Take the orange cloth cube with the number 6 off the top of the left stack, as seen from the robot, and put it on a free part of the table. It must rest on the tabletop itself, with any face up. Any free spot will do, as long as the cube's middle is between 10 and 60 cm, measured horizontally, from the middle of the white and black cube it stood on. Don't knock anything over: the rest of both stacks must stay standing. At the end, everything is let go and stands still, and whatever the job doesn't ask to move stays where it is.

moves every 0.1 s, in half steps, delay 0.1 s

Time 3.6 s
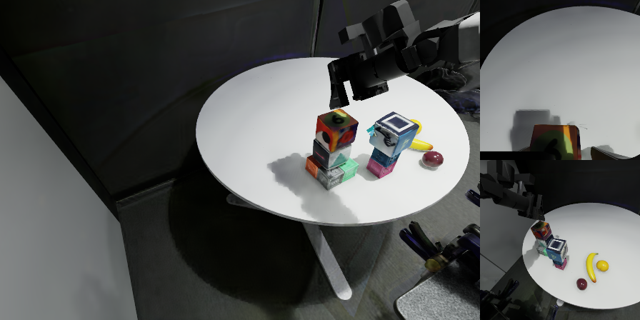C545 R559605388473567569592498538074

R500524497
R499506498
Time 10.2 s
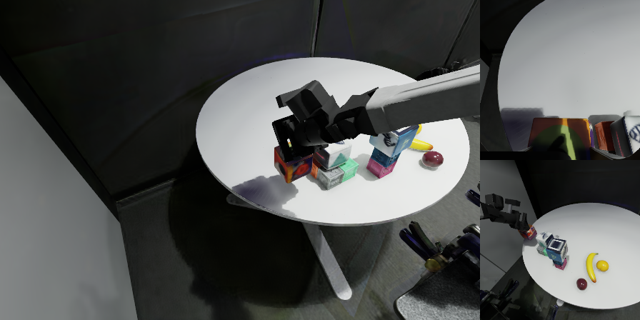C545 R526632372473568568592498538063

R500550493
R496530498
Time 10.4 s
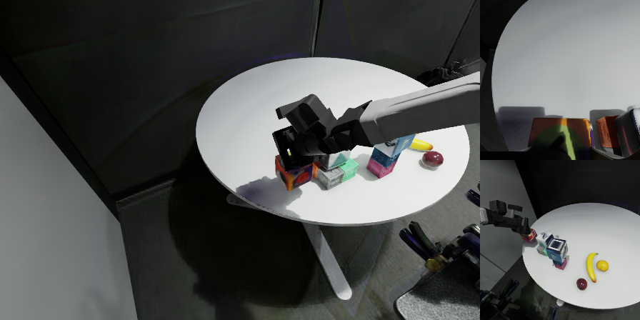C545 R527638371474569568592497538063

R496518501
R496514501
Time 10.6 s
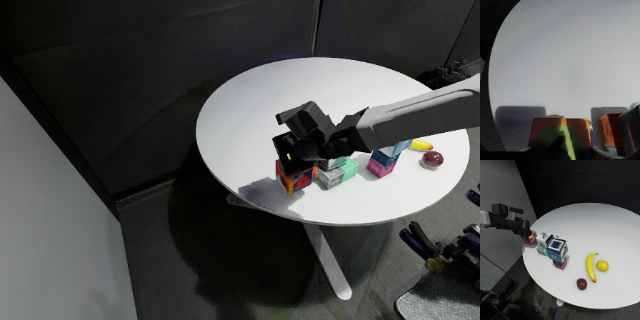C545 R527640371474569568592497538063

R497514500
R499516498
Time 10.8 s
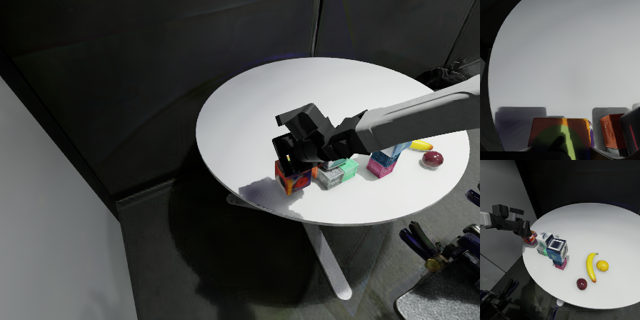C545 R526641371474568568592498538063

R499518498
R499512498
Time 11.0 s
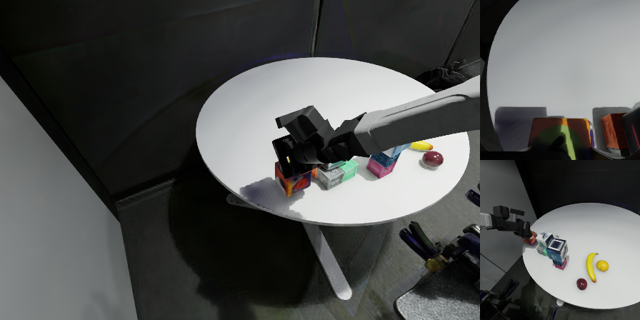C545 R526643371474569568592497538063

R499510498
R499510498
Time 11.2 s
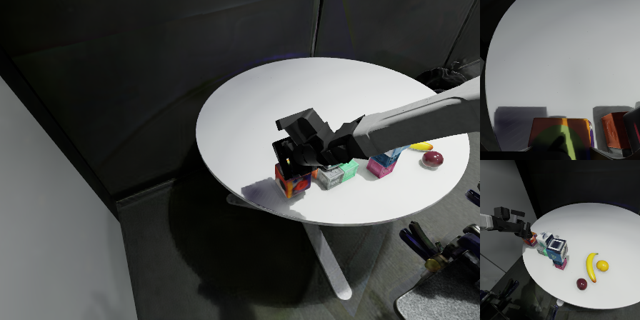C545 R527644371474569568592497538063

R497506500
R499504498
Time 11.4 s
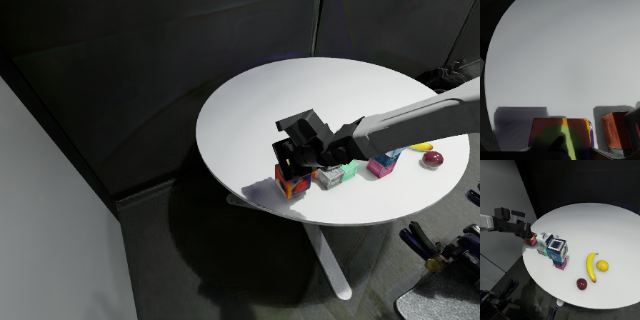C545 R527645371474569568592497538063

hold
R497496500
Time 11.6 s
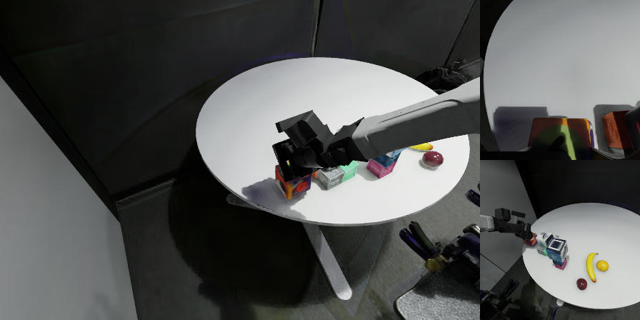C545 R527645371474569568592497538063

R497496500
R497496500
R496496498
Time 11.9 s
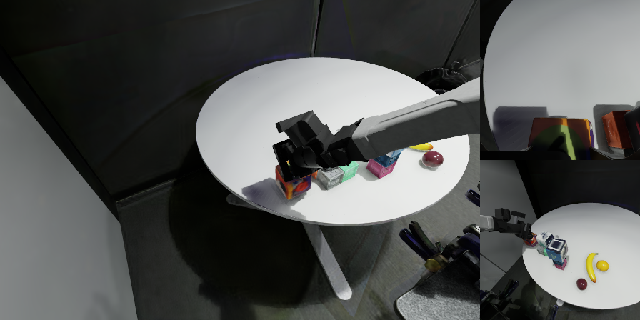C545 R527645371474569568592497538063

R497496500
hold
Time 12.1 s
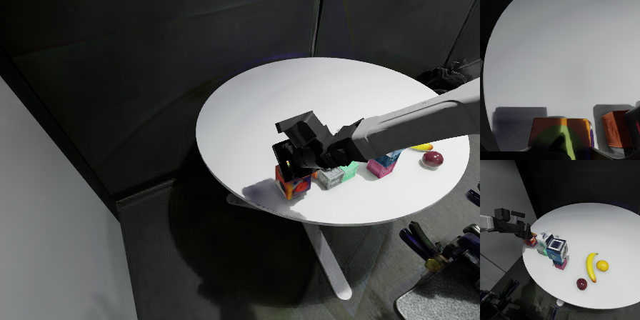C545 R526645370474568568593497538063

hold
hold
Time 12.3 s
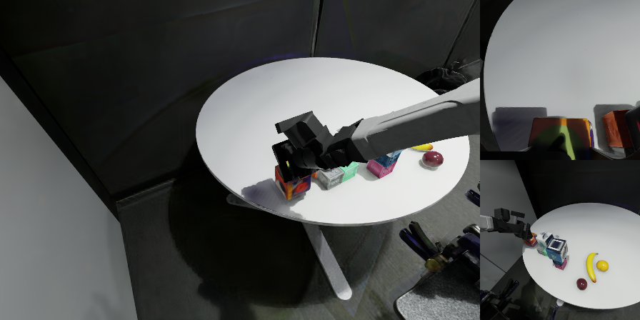C545 R526645370475568568593497538064

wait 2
R498498501500500500514
R498498501500500500511
R498498501501500502506
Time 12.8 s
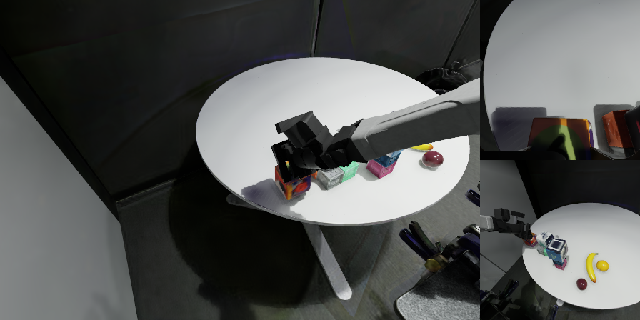C545 R526645370475568568593497538075

hold
hold
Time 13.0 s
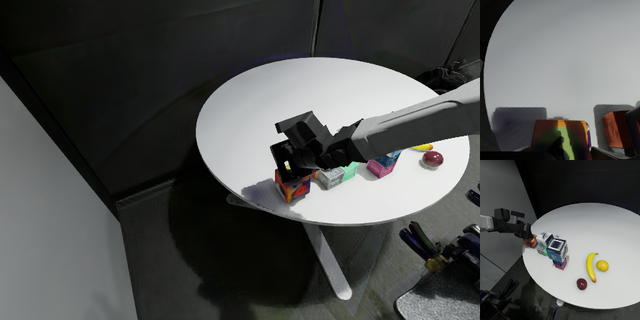C545 R526645371474568569593497538073

hold
hold
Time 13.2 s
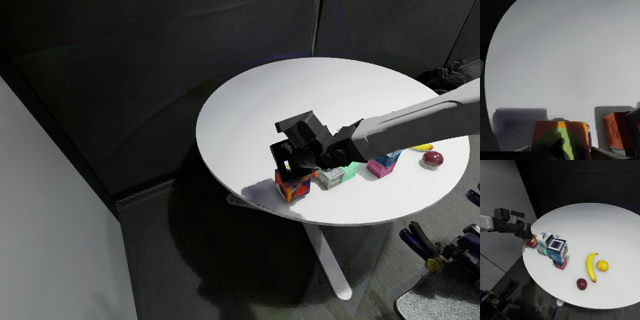C545 R526645371474568569593497538073

R500496500
R500492500
R498480501504500505500
R495466504506500508500
R495446504509500513500
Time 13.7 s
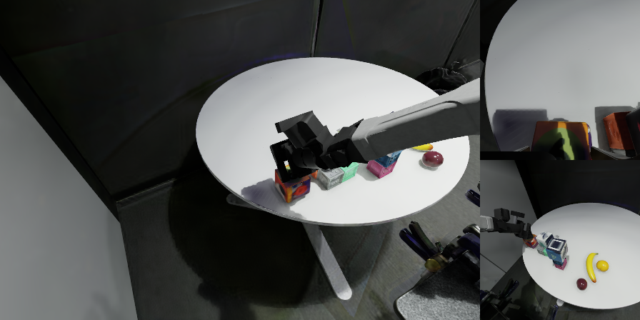C545 R526646370474567569593497538073

R492418506513500518500
R492388506513500518500
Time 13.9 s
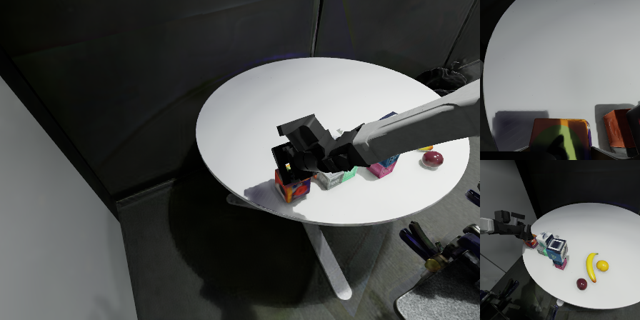C545 R527647370473566570593498538073

R489362508512500516500
R484364512512500516500
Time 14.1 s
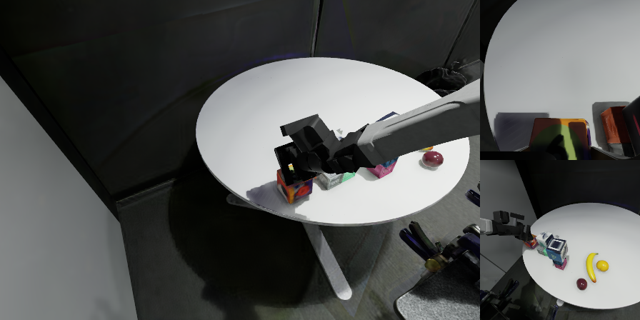C545 R527641370471564571593500537073

R487380509511500515500
R494414505507500510500
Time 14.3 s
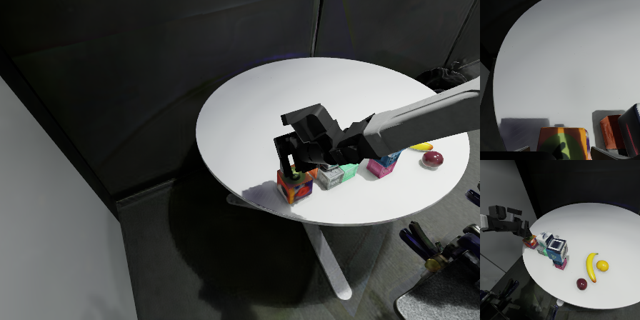C545 R526635371470562572593502537073

R498444501504500505500
R500456500
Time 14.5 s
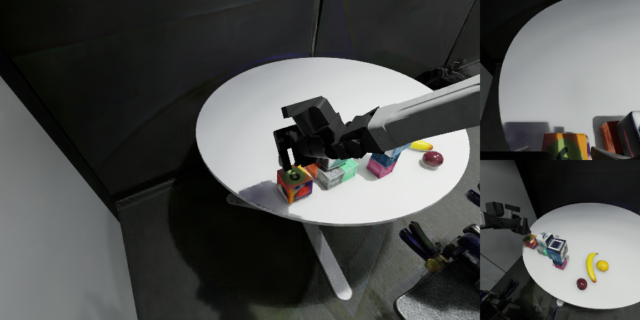C545 R526634371470562572593502537073

R498454501
R497452502504500505500
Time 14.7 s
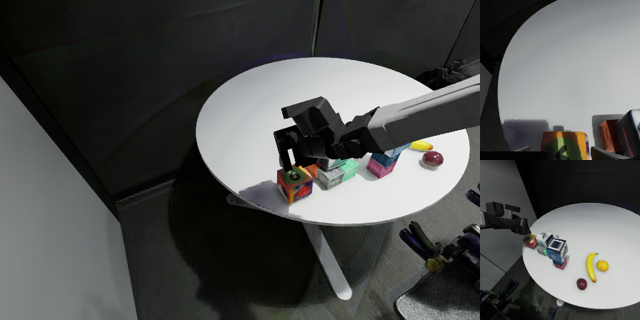C545 R526634371470562572593502537073

R498454501504500505500
R495454504505500506500
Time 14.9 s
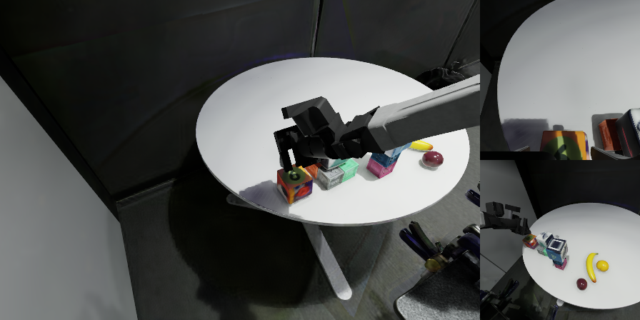C545 R526632370470562572593502537073

R494458505505500506500
R495474504
